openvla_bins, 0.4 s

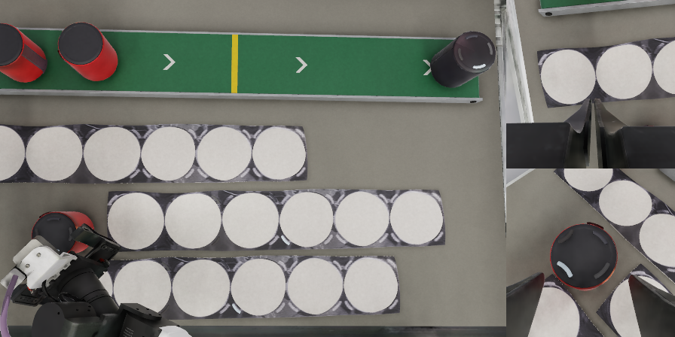R -319 134 738, -65 -59 47, 71 -70 10, 91. L -455 -30 719, 3 -55 83, 100 8 2, 5. Camera 878, 3 -10 -99

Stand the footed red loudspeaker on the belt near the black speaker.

113 120 142 128 128 128 254 128 128 128 128 128 128 12
